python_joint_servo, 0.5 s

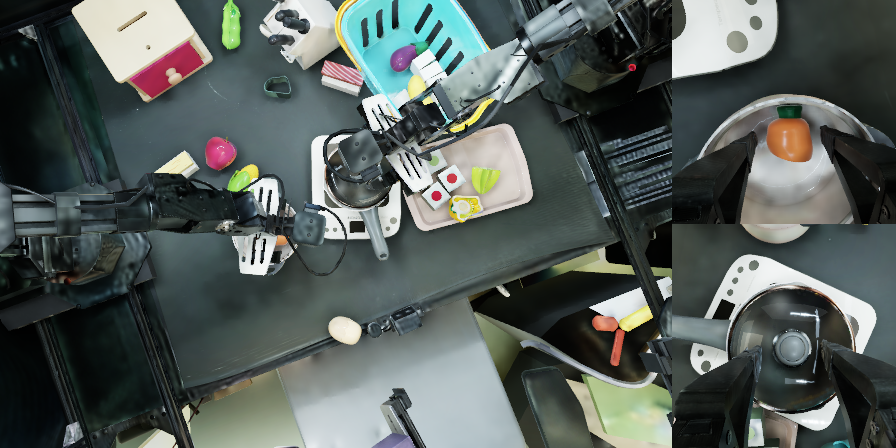R joints 7 5 29 1 22 0, -58 -20 99, -8 55 -83, 99 13 -1, 45. L joints -13 5 43 -17 30 26, -101 153 23, -20 -19 -96, -89 44 10, 51. Camera -175 61 859, 7 -1 -100, -36 -93 -1
right.servo_j([0.116, 0.087, 0.501, 0.011, 0.376, -0.001])
right.gripper.move(0.045)
left.servo_j([-0.230, 0.086, 0.747, -0.300, 0.519, 0.460])
left.gripper.move(0.051)

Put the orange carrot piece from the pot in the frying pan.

right.servo_j([0.115, 0.095, 0.497, 0.001, 0.380, 0.015])
right.gripper.move(0.030)
left.servo_j([-0.237, 0.089, 0.743, -0.297, 0.511, 0.453])
left.gripper.move(0.037)
